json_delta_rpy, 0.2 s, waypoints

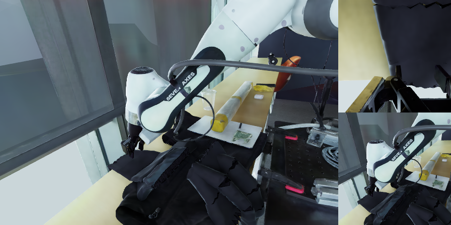R 784 229 37, 28 1 -96, -1 100 1, 53. Camera 341 578 444, 54 -73 -41, -82 -56 -9

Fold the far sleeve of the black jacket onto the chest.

{"arm": {"position": {"x": 10.9, "y": -0.2, "z": -14.1}, "rotation": {"roll": 0.1, "pitch": -0.4, "yaw": 0.2}}}
